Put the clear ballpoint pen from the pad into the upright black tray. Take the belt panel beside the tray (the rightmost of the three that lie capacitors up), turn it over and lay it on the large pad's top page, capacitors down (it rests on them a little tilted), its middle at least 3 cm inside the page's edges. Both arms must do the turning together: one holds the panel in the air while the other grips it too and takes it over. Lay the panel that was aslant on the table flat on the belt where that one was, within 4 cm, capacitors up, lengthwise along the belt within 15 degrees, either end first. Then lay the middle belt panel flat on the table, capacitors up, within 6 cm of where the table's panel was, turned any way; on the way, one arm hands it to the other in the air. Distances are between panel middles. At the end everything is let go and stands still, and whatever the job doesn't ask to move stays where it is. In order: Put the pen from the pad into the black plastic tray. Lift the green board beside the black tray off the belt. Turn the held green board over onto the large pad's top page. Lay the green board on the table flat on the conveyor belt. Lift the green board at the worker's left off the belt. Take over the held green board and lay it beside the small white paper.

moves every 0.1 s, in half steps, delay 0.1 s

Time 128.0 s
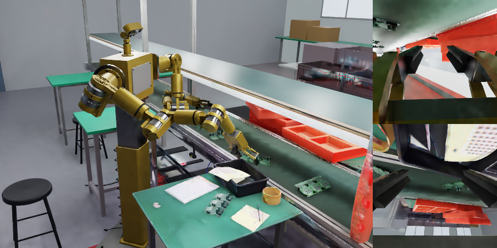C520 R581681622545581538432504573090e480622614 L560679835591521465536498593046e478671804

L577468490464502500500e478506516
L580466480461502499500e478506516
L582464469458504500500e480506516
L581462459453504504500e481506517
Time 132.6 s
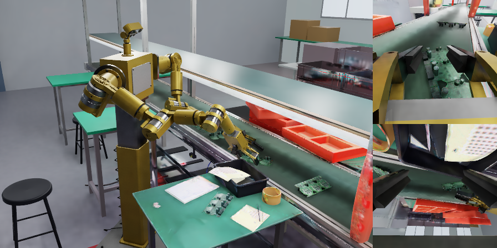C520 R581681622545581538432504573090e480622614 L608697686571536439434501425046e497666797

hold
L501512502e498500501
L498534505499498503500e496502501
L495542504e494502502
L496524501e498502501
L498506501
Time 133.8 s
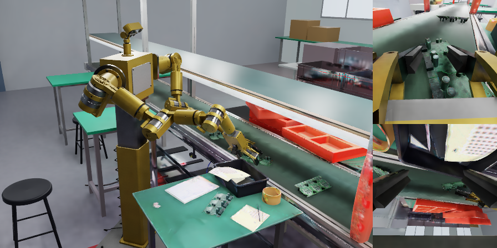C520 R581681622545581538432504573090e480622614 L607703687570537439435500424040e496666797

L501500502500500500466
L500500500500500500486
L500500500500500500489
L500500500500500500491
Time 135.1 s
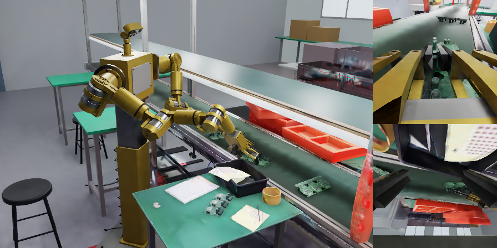C520 R581681622545581538432504573090e480622614 L607702686570535438435495424010e496667798

L466438501448504514491e472532542
L453420510439508520491e464536553
L440404523436512523491e460536561
L428386536431516522491e456534567
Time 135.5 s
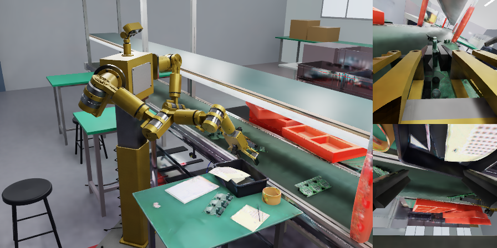C520 R581681622545581538432504573090e480622614 L599685686563515424435457438010e490673807

L416376549433520522491e454530567
L409380560440524521491e454526567
L406386565448526516491e456520562
L415402560458524513491e464514553
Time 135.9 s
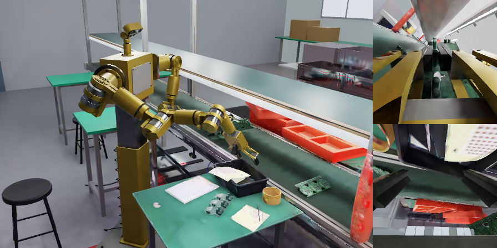C520 R581681622545581538432504573090e480622614 L580656695549482415438424480010e481679820

L431426550469520509491e472510542
L458460532483512506491e482506526
L485488512496504501491e493502511
hold
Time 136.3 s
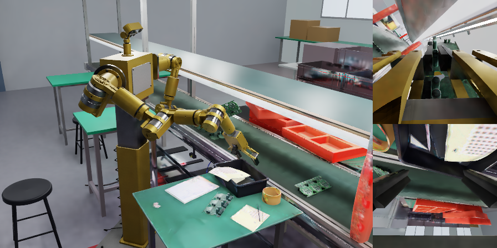C520 R581681622545581538432504573090e480622614 L568642704540468414442419503010e476681828

hold
hold
hold
R497500529509500501500e499508509
R491492605533500503500e499520526
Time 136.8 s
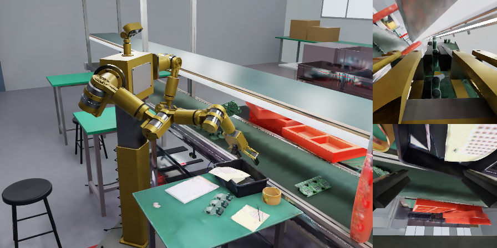C520 R581681622545581538432504573090e480622614 L568642704540468414442418503010e476681828

R477474693564498507500e497534546
R459448744588496513500e494544561
R444410749602494519500e489548572
R437378716607494519500e483550578
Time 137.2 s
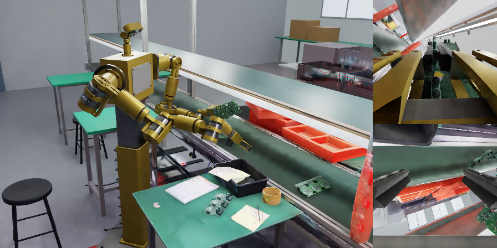C520 R575670663540553575432462563090e479629624 L568642704540468414442418503010e476681828

R439364662605496520500e479550579
R444376600591496518500e476544570
R457402551571498515500e479534554
R476446521541500509500e485520535
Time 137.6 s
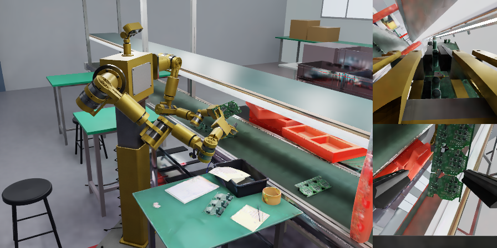C520 R563642692534494594439423517090e475638638 L568642704540468414442418503010e476681828

R491482510516500503500e495508515
hold
hold
hold
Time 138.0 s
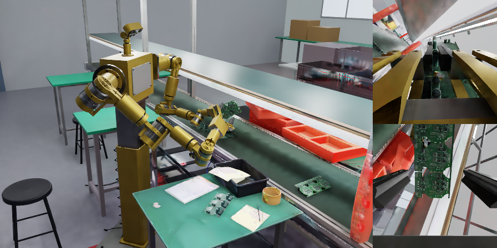C520 R561638694534483592441420507090e474640642 L568642704540468414442418503009e476681828

hold
R512500511503500501500e508488497
R531494534504498505500e520468495
R529484541506498504500e520462497
R514484521e511480500
R502490506
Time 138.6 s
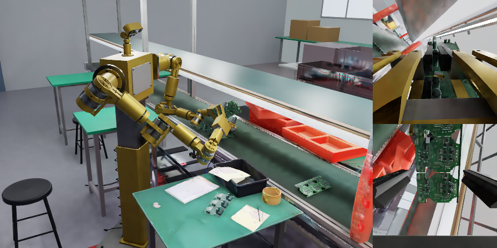C520 R566638700534482592443418504090e476636641 L568642704540468414442418503010e476681828

hold
hold
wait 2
R504496505e504494499
R510492516e506488504
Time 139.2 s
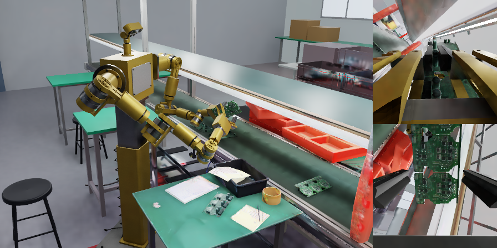C520 R566637700534481592443418504090e477635642 L568642704540468414442418503010e476681828

R510488518e505488507
R505490509e503494503
R501496502
hold
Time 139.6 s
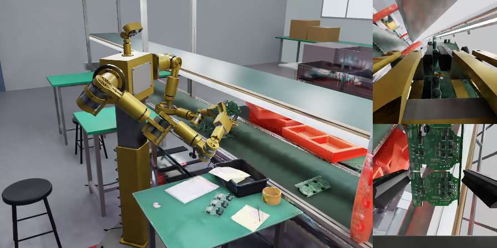C520 R567635703534481592443418504090e477633643 L568642704540468414442418503010e476681828

hold
hold
R500500500497500499460
R500500500497500499460
R500500500500500500460
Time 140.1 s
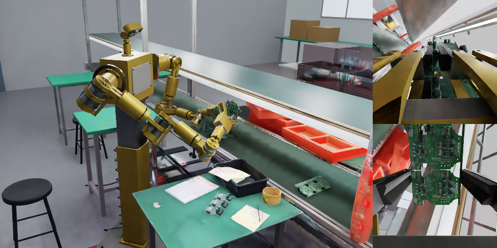C520 R568635702534481592443418505082e477633643 L568642704540468414442419503009e476681828

R500500500500500500460
R500500500500500500460
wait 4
L500500500498500501538
L500500500500500500538
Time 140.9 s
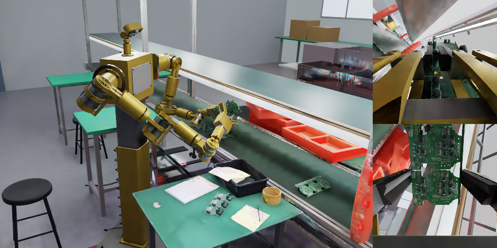C520 R568635702534481592443418505082e477633643 L568641704540468414442419503013e476681828

L500500500500500500531
L498500501500500500511
hold
hold
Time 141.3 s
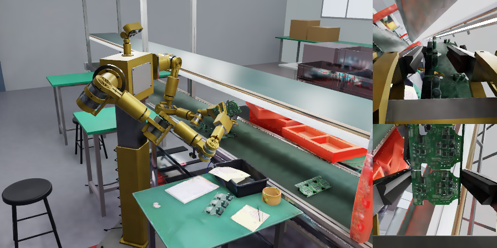C520 R568635702534481592443418505082e477633643 L568642704540468414442419503046e476681828

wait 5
L502498506499500498500e500500500
L509494518503498490500e499500504
L515494537506494481500e501500508
L518496555511492471500e499500515
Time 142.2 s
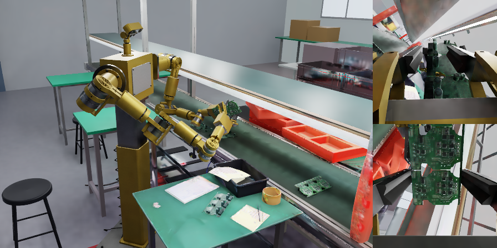C520 R568635702534481592443418505082e477633643 L568641707540468414438421501046e476681829

L517502566515492465500e500500519
L516512575519492459500e502500523
L511528579527492456500e500500525
L507546585533492456500e499500526
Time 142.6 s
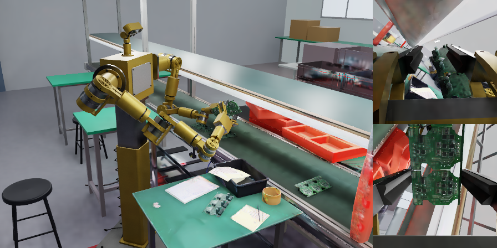C520 R568635702534481592443418505082e477633643 L570643721534468412419443489046e476681833

L504568588538494459500e496498525
L500588589543496466500e498498524
L497602594547498471500e497498522
L492612598548500474500e498498520
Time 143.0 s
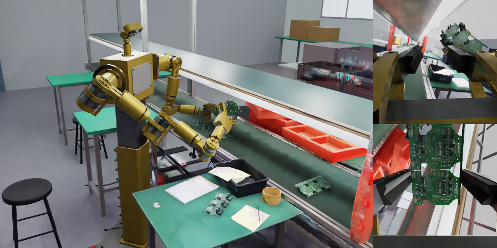C520 R568635702534481592443418505082e477633643 L569659739529487405407474475046e475680837

L493616606547500483500e498498518
L491610607543500491500e499498515
L490602603538498495500e498498513
L487590594534498499500e498498511
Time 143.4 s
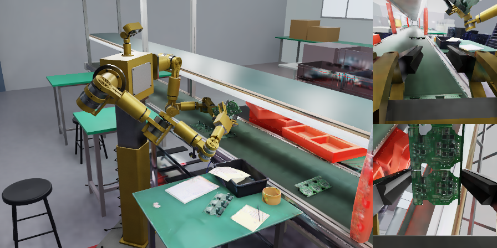C520 R568635702534481592443418505082e477633643 L566683761527516405404494472046e475680841

L485570582528500501500e501498508
L486548562520500502500e502500506
L494526536510498503500e499500503
L500508513e500500500
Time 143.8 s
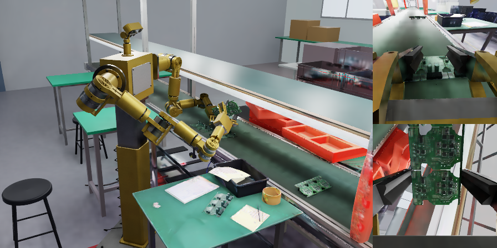C520 R568635702534481592443418505082e477633643 L562696775527532409404499471046e475680843

hold
hold
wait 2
R497504499497500499490e499500498
R489514493489496498490e500500494
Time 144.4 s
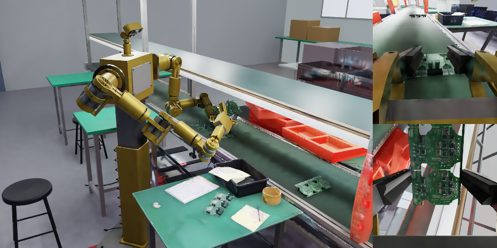C520 R568635702534482592443418505082e477633642 L562697777527534410404499471046e475680843

R479526482477492495490e502500482
R470540468468490492490e500502477
R460554459459488491490e500504470
R452564449450486490490e499506466
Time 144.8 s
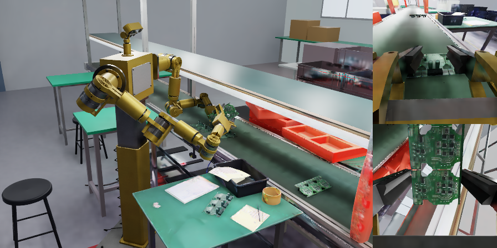C520 R562642699527498596439422516082e478633639 L562697777527534410404499471046e475680843

R444574437442484493490e498506458
R437582425439482494490e496504453
R434584409437480495490e496502448
R428584398434480500490e493502445
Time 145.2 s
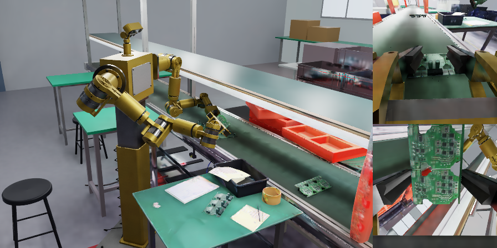C520 R548658685515537592431437537082e477635631 L562697777527534410404499471046e475680843

R425582391435482502490e491504446
R423576385436482504490e488506447
R424564387441484506490e488502447
R429552389444486505490e487502452
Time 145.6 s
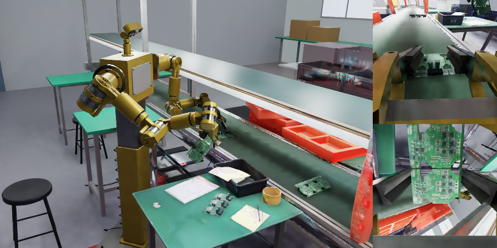C520 R531674663501576566426457552082e475636620 L562697777527534410404499471046e475680843

R437542399453488506490e487502458
R449532416464490506490e490500465
R463520437472494506490e493498473
R478510463484496502490e495500485
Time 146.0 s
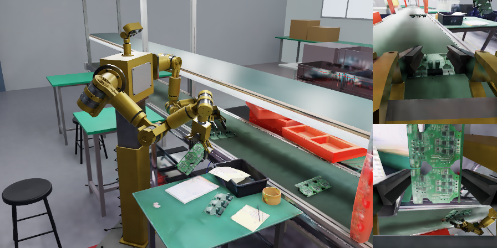C520 R518683644493592538423470557082e473636612 L562697777527534410404499471046e475680843

R493502486494498500490e498500494
hold
hold
hold
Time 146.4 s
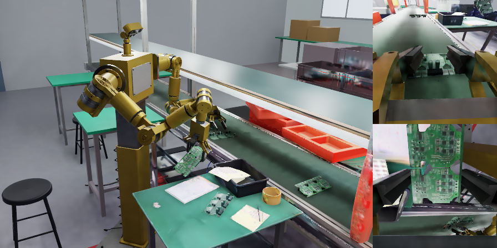C520 R516683641492594533423473557082e472636610 L562697777527534410404499471046e475680843

hold
R497510492496500499490e497504499
R491538475480496498490e491514499
R485564452463490498490e485522499
R479580435453484498490e478528499
R479580429447478495490e473534497
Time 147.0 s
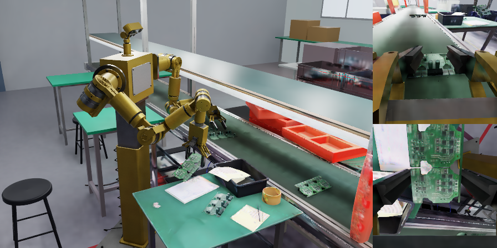C520 R515692633492599514420485558082e470639610 L562697777527534410404499471046e475680843

R482570430447476493490e473534495
R486554443455474493490e473530495
R490538461466476493490e477524495
R495522479480486497490e486514496
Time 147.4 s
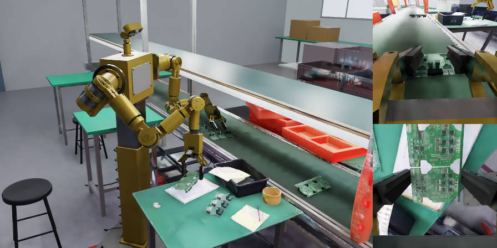C520 R512706620499597478411509544082e465645609 L562697777527534410404499471046e475680843

R497508492493494498490e495506498
hold
hold
hold
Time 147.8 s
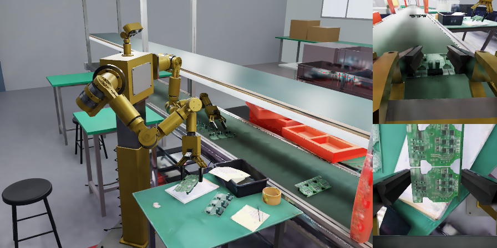C520 R512707618502596471409513539082e463647609 L562697777527534410404499471046e475680843

hold
R500502500
R500504500
R499504498
R500504500
R500506500
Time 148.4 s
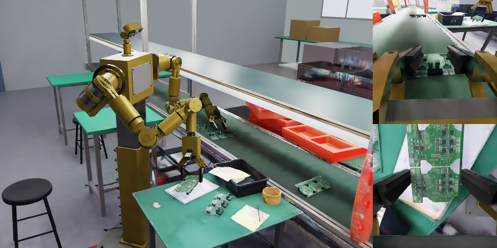C520 R512708618502596472409513539082e463647608 L562697777527534410404499471046e475680843

R498506501
R498504501
R500504500e503492490
R502506499e503490490
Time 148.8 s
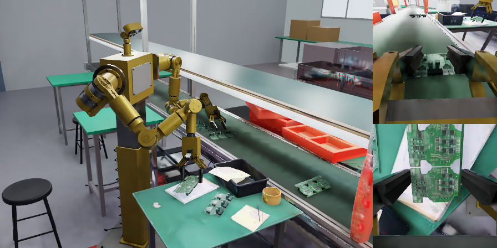C520 R511709618501596472409513539082e463647608 L562697777527534410404499471046e475680843

R501504496
R500504500
hold
R500504500
